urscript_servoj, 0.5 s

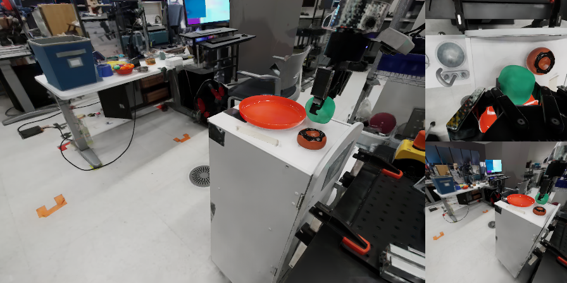R joints 0 3 -7 -143 20 144 -26, 466 -24 50, 1 21 -98, -3 98 21, 54. Camera 291 470 277, 62 -53 -57, -66 -75 -1
servoj([0.0041, 0.0602, -0.1243, -2.4897, 0.3544, 2.5080, -0.4484])
rq_move(99)

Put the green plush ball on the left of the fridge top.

servoj([0.0838, -0.0003, -0.0277, -2.4454, 0.3033, 2.4313, -0.1988])
rq_move(216)
